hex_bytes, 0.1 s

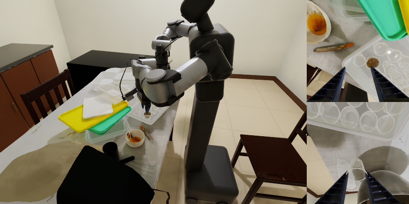R 70 586 1198, 6 98 17, -95 1 32, 40. L -53 601 803, -5 100 -2, -38 0 92, 63. Camera 707, 0 56 83, 100 0 0

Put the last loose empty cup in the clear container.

8F67AD7C984F8009F8A198A07107217C78369A8631
